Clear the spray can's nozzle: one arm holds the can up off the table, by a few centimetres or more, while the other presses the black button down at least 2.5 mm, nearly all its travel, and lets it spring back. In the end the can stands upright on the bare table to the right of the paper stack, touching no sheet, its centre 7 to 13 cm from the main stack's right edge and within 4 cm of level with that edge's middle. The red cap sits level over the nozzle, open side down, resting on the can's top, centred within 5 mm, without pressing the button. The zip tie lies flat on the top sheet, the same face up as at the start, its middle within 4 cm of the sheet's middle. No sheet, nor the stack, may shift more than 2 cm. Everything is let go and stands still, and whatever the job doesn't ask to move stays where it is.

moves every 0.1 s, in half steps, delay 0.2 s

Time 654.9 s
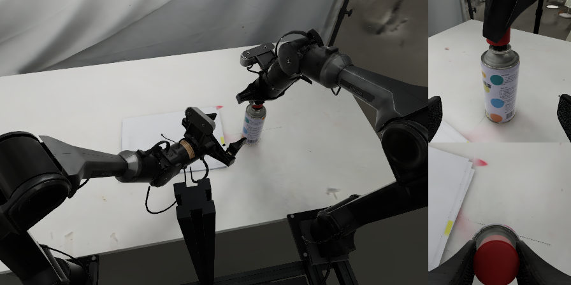C557 R529636372482592536589500545031 L509641353570531564568500426099

R501514494
R501510494
R501508494
R501508494
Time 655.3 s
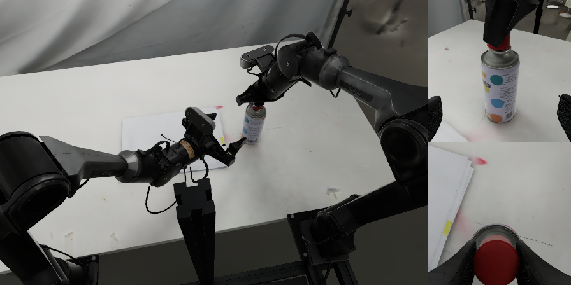C557 R529638372482592536589500545031 L509641353570531564568500426099

R501508494
R501506496
R501504496
R501504496
R500504498
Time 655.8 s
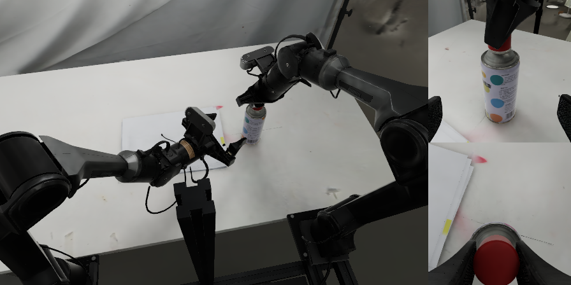C557 R529638372482592535589500545031 L509641353570531564568500426099

R500504498
R500504498
R500504498
R500504498
R500504498
R500502498
hold
R501502496498500498527
R500502498498500500527
R500502498498500500522
R500494502
R498490502
R498492502
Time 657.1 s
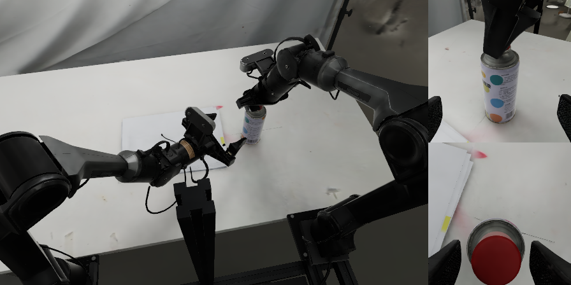C557 R529640371483592534589500545057 L509641353570531564568500426099

R498492502
R500486500
R500480498
R507464487
R511450478
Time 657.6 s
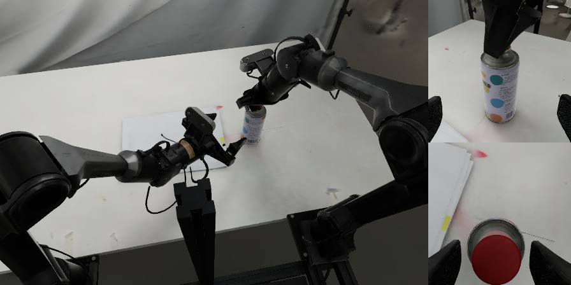C557 R529640371483593533589500545057 L509641353570531564568500426099

R520442463
R526442452
R522456460
R518474471
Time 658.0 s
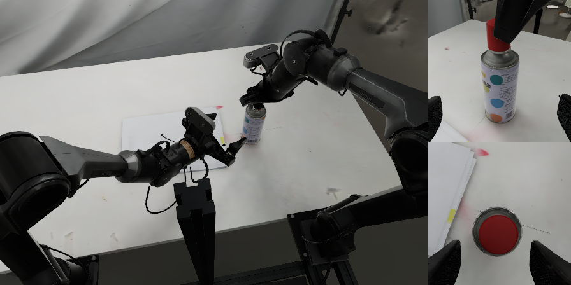C557 R531633367482593534589500545057 L509641353570531564568500426099

R514486480
R513492484
R511496488
R510498492
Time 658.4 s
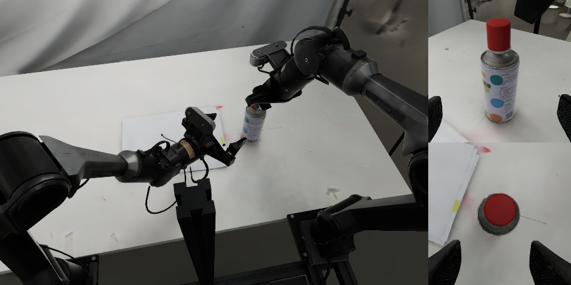C557 R533628362482592534589501546057 L509641353570531564568500426099

R507500495
R507500497
R507500497
R507500497
R507500497
R504500499
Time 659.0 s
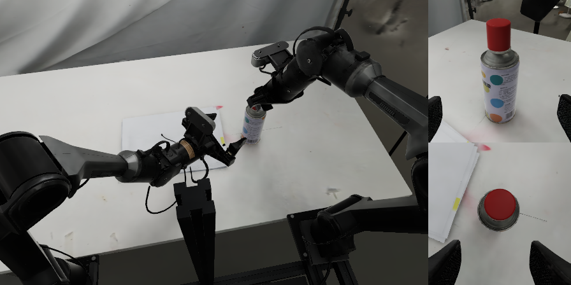C557 R534627361482592534589501546057 L509641353570531564568500426099

hold
hold
hold
hold
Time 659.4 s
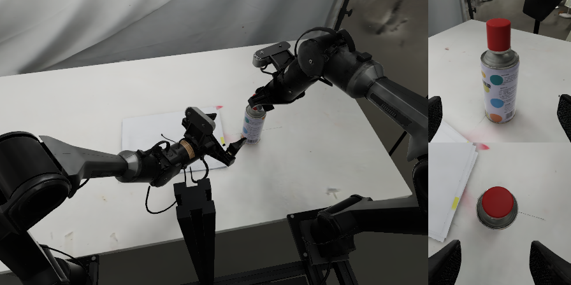C557 R534627361482592534589501545057 L509641353570531564568500426099

hold
hold
hold
hold
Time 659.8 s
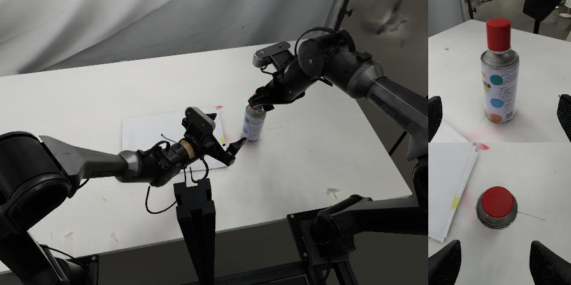C557 R534627361482592534589500545057 L509641353570531564568500426099

hold
hold
hold
hold
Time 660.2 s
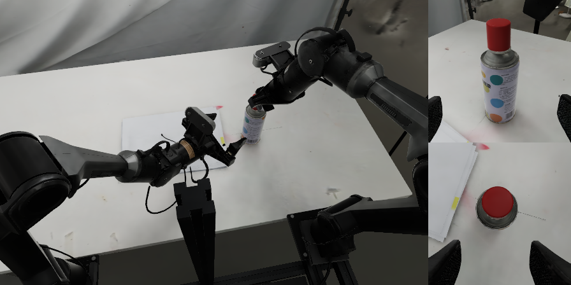C557 R534627361482592534589500545057 L509641353570531564568500426099

hold
hold
hold
hold
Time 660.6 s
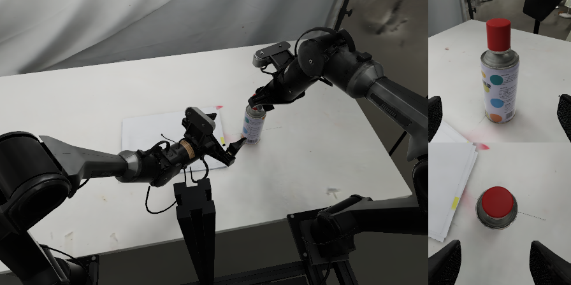C557 R534627361482592534589500545057 L509641353570531564568500426099

done
